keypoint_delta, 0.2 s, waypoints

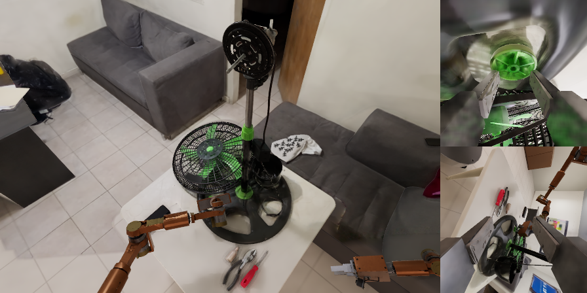R 389 922 186, -86 50 7, -50 -87 4, 41. L -65 1144 565, -14 87 48, -96 0 -27, 31. Base. Head 0 60. Camera 1187, -1 78 63, 100 2 0

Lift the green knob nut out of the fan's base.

R500500500498496500502504500 L500504501504499502495499499 B500500500
